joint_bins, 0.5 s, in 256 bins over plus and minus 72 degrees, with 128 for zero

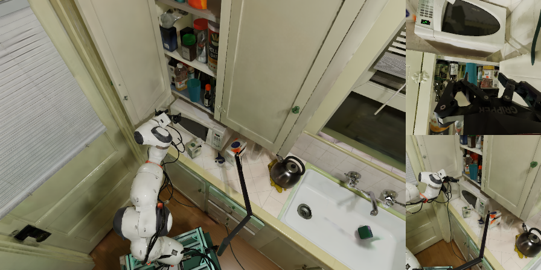R joints -38 -7 16 -113 -67 159 72, 653 -271 420, 66 -64 -40, 67 74 -6, 86. Camera -208 -160 1372, 55 -19 -81, -33 -95 0

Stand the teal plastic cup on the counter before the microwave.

128 158 129 166 133 113 118 255
